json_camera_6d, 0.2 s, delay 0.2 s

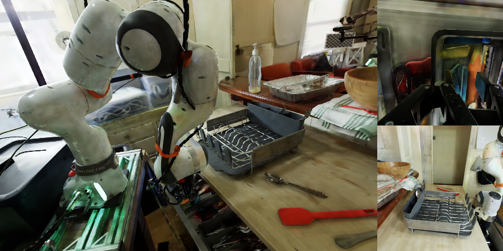R 2 322 812, 12 89 43, -51 -32 80, 34. Camera 503, -12 -89 -43
{"arm": {"position": [0.002, 0.322, 0.812], "rotation": [-0.854, 0.312, -0.417, -0.507, -0.320, 0.800], "gripper": 0.034}}

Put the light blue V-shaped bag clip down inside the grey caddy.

{"arm": {"position": [0.004, 0.338, 0.821], "rotation": [-0.845, 0.319, -0.429, -0.522, -0.315, 0.793], "gripper": 0.034}}
